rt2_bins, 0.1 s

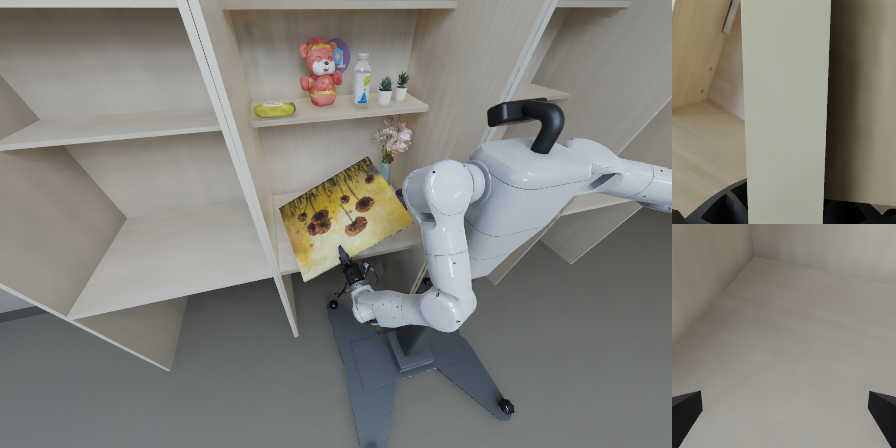R 358 -413 204, 74 31 -60, 37 -93 -1, 89. L 219 367 103, 96 15 24, 28 -40 -87, 16. Camera -359 535 821, 70 -18 -69, -25 -97 0

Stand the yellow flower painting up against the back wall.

0 128 128 128 128 128 128 1 128 128 133 121 125 130 255
